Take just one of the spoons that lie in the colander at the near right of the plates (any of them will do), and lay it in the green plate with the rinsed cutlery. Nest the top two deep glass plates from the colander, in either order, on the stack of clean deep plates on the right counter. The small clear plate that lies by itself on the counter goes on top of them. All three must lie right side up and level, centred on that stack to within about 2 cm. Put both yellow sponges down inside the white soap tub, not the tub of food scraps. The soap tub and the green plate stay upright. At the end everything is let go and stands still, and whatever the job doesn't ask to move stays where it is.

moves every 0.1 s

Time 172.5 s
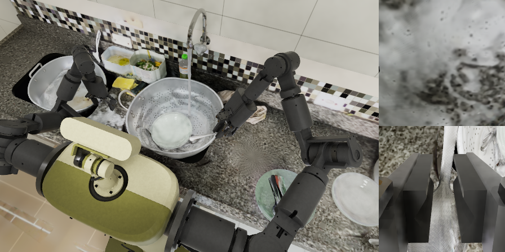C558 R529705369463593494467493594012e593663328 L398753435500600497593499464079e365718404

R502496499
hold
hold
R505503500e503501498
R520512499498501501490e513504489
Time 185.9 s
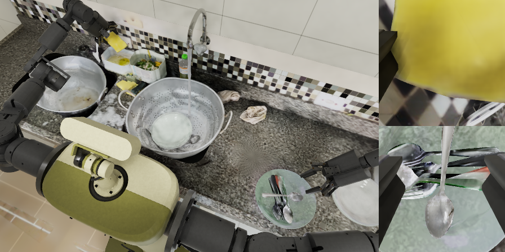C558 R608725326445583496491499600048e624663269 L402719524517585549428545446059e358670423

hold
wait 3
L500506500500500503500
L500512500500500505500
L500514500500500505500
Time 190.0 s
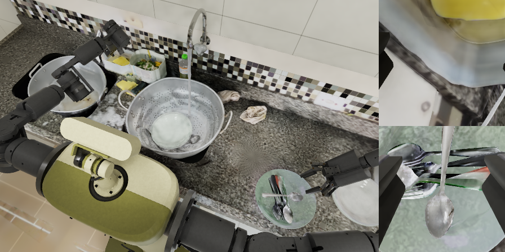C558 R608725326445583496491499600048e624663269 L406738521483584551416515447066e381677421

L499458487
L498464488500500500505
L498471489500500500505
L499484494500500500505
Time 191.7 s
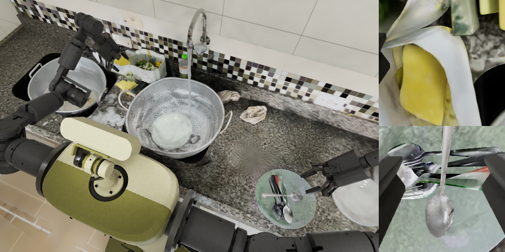C558 R608725326445583496491499600048e624663269 L416738491525594523445534424069e372694417

L500507468487489479500e490529488
L496503474490491483500e492524489
L495501481493493487500e493519490
L496501489496495493500e496511494
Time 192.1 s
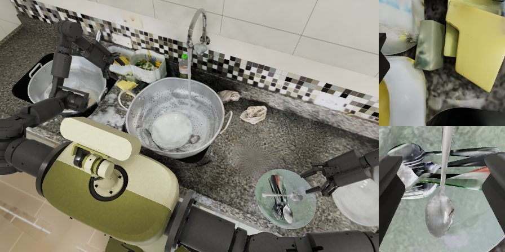C558 R608725326445583496491499600048e624663269 L414740482544588515463533413069e368704413

L498501496498498497500e499504498
hold
hold
hold
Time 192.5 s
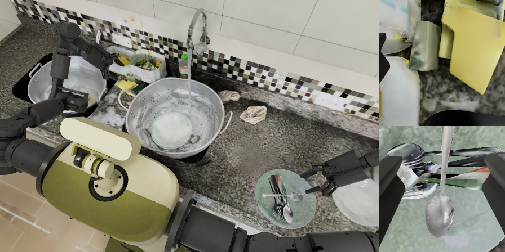C558 R608725326445583496491499600048e624663269 L414740481545588514465532412069e368705412

hold
L497505500500501500500
L495511500500502500500
L494513499500502500500
L494513499500502501500
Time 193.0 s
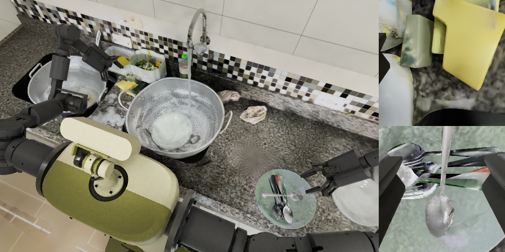C558 R608725326445583496491499600048e624663269 L412743480546588513462532413069e367706412

L496510500
L496510500500502500496
L495512500
L495513499500502500500
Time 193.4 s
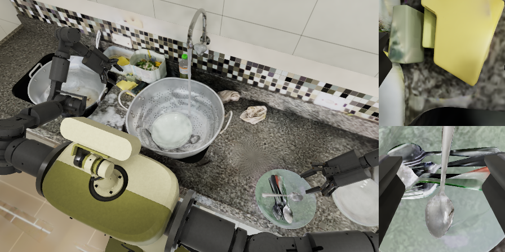C558 R608725326445583496491499600048e624663269 L410749480545588512459532415067e365708411

L495514499
L495514500500501500500
L495512500500502500500
L498512501
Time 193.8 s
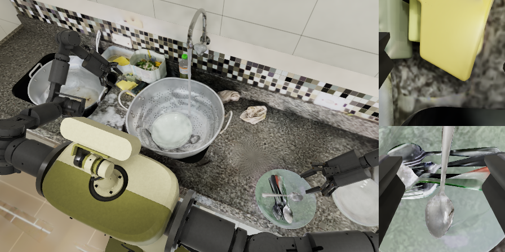C558 R608725326445583496491499600048e624663269 L408754481546588511457532416066e363710409

L501513502
L502512502
L502511502
L503512503
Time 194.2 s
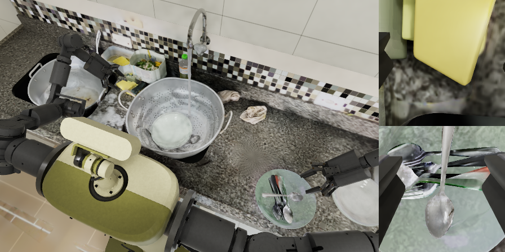C558 R608725326445583496491499600048e624663269 L409759482546588511457533416066e363711409

L504512503
L504512503
L503512503
L503512503
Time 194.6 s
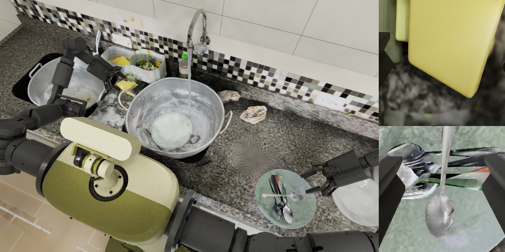C558 R608725326445583496491499600048e624663269 L411765483546588511457533416066e363711408

L502507501500501500495
L501502500500501500495
L500500500500500500492
L500500500500500500492
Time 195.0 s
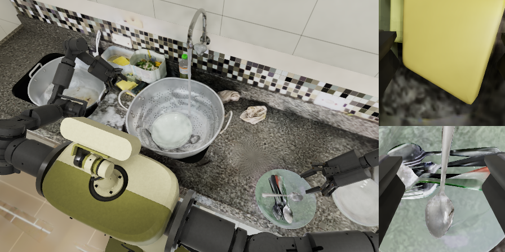C558 R608725326445583496491499600048e624663269 L411766483546588510457532416058e364712408

L500500500500500500492
L500500500500500500492
L500500500500500500492
L500500500500500500492
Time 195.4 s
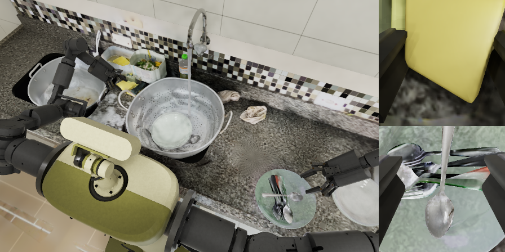C558 R608725326445583496491499600048e624663269 L411766483546588510457532416046e364712408

L500500500500500500492
L500500500500500500493
L500500500500500500495
L500500500500500500495
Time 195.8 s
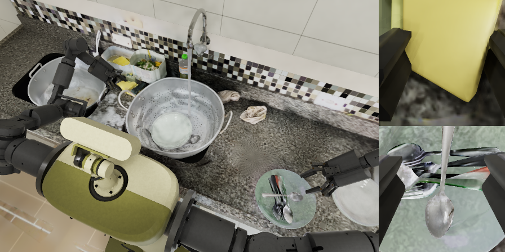C558 R608725326445583496491499600048e624663269 L411766483546588510457532416042e364711409

L499500500500500500495
L500500500500500500506
hold
L496486498
L493472496
L492463498500497500500
L490458499499495499500
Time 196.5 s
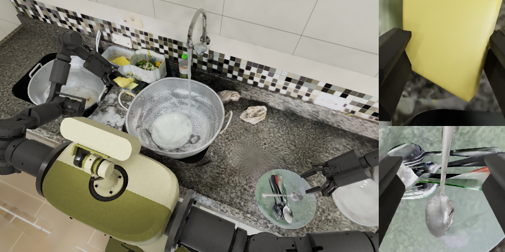C558 R608725326445583496491499600048e624663269 L408754482546588511459532415042e363709410

L491466505499490499500
L493475511499484499500
L495484513499482498500
L495489514499482498500
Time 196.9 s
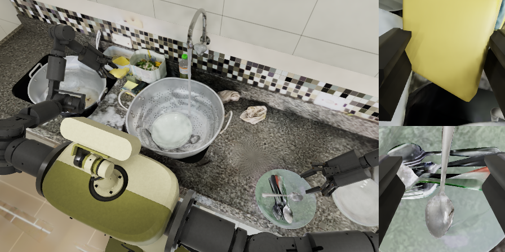C558 R608725326445583496491499600048e624663269 L405744485545588519478531407042e364707411

L496490514498483499500
L496491514498483499500
L496490515499482499500
L496490514499482499500
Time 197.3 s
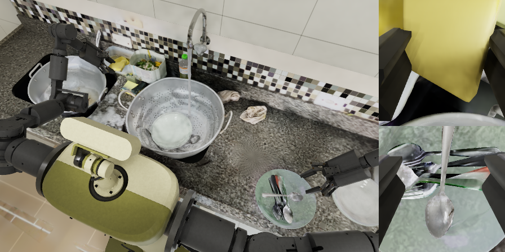C558 R608725326445583496491499600048e624663269 L403740492539588529509528404042e368706411

L496490514499483498500
L496491515499483498500
L496491514498483499500
L496490514498483499500
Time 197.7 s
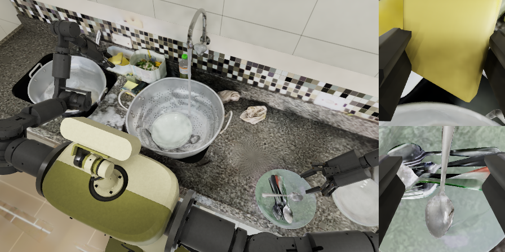C558 R608725326445583496491499600048e624663269 L401736499532587536535525410042e373704412

L496490514499482498500
L496490514499482499500
L496490514499483499500
L496490514499483498500
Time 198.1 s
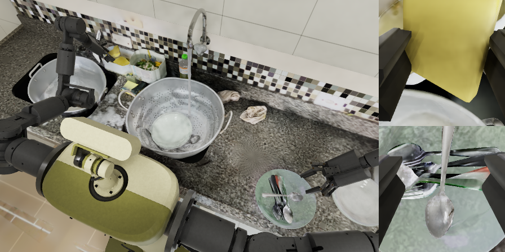C558 R608725326445583496491499600048e624663269 L399732505523588542560521423043e377700413

L496490514498483499500
L496490514498483499500
L496489515499482499500
L496490514499482499500
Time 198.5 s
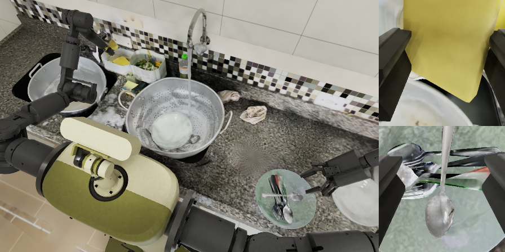C558 R608725326445583496491499600048e624663269 L397728511513589545579518442043e381692416

L496489514499483499500
L495489514499483499500e500476507
L496490513499484499500e498475507
L496491513499485499500
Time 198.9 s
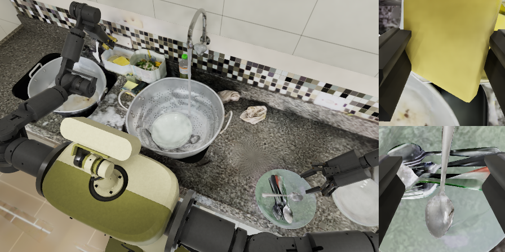C558 R608725326445583496491499600048e624663269 L396724517503589545592515464043e383684418

L498494507499492499500
L499497502
hold
hold
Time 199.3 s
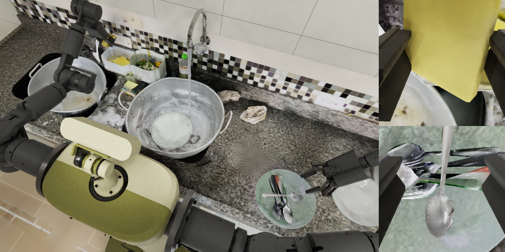C558 R608725326445583496491499600048e624663269 L395723518501589545594514468043e383679419

hold
L501506500
L502512500499500501500
L502514499
L502513499498500500500
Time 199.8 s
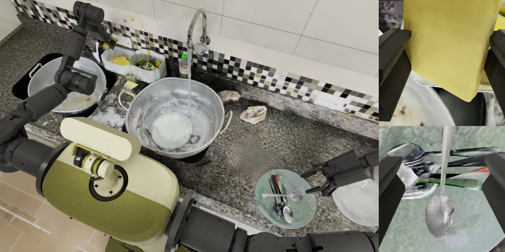C558 R608725326445583496491499600048e624663269 L396728518500590543593515468043e383681418

L502512500e495499502
L502512500499500501500
L501514499498500501500
L501514500
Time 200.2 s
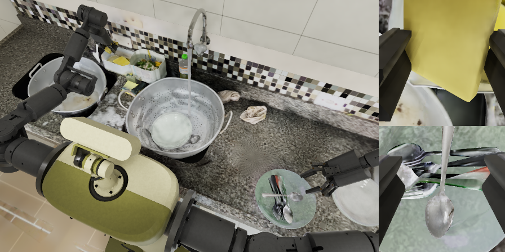C558 R608725326445583496491499600048e624663269 L396733518500591541593515468043e382681419

L502514500498500500500
L502514500
L502513500499500501500
L502513499498500501500
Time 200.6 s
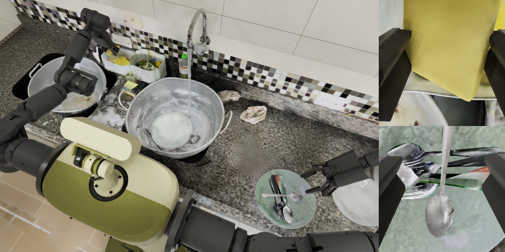C558 R608725326445583496491499600048e624663269 L397738518499592539593515467043e383681419

L501509500e494497502
L502509500e494500502
L502513499499500500500
L502514499498500501500
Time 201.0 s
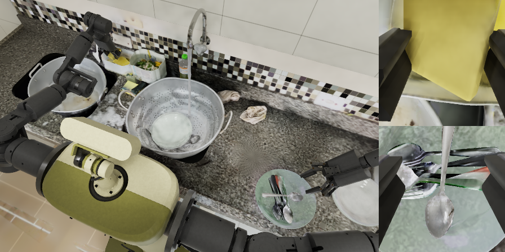C558 R608725326445583496491499600048e624663269 L398744517498593537593515467043e382681419

L502513500
L502510500
L503511499499500500500
L503514499e499494502
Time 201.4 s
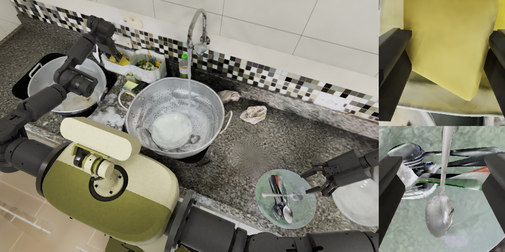C558 R608725326445583496491499600048e624663269 L399749517498593536593515466043e382680419

L502508500
L503508500e500494501
L503512499499499500500e501492501
L502513499e502489502
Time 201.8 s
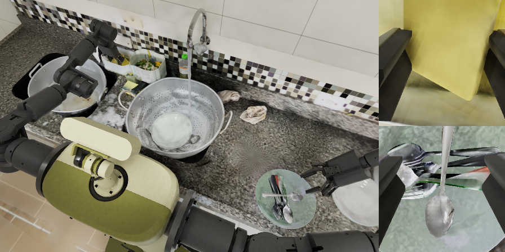C558 R608725326445583496491499600048e624663269 L400754517498594535593515467042e382680419

L503512500499500500500
L502507500499500500516e502491501
L501499501500500500516
L501499500500500500513
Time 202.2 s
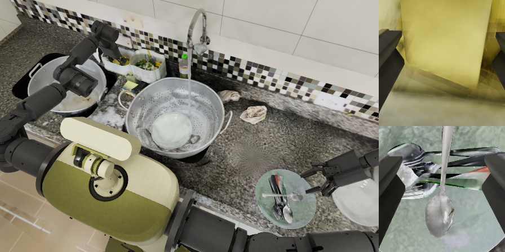C558 R608725326445583496491499600048e624663269 L401757517498594534593514466056e383677419

hold
hold
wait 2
L500488499
L500476498
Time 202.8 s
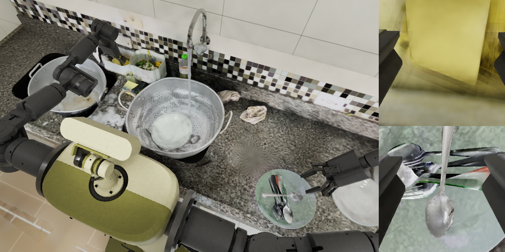C558 R608725326445583496491499600048e624663269 L401753517498594534593514466057e383677420

L500470498
L500467497
L498461492500500500513
L497457488500500500513
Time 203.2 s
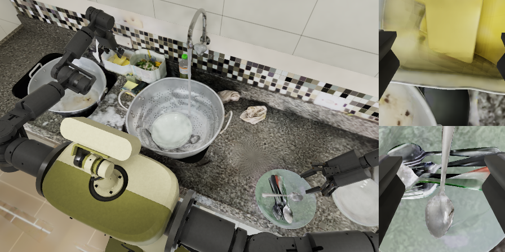C558 R608725326445583496491499600048e624663269 L401737514498594534593514467063e382675420

L497463489500500500517
L497470490500501500510
L498485495500501501507
L499497499
